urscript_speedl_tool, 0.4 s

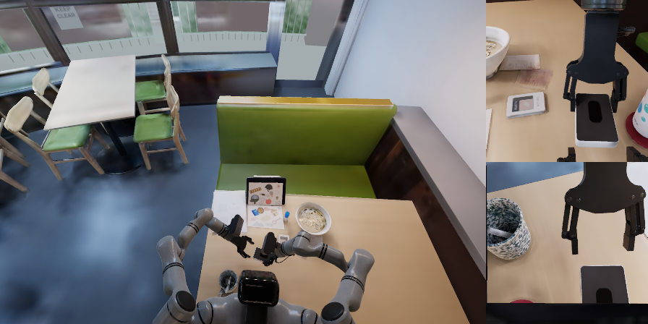R 153 1185 368, -32 94 12, 34 0 94, 60. L 63 1169 400, 68 71 -20, -29 1 -96, 64. Camera 1288, 2 76 65, 100 -2 0

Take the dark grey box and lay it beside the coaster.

speedl(in_tool([-0.119, -0.051, -0.005, -0.13, 0.00, 0.38]), a=5) # right
rq_move(181) # right
speedl(in_tool([-0.006, 0.001, -0.104, 0.00, 0.00, 0.00]), a=5) # left
rq_move(0) # left
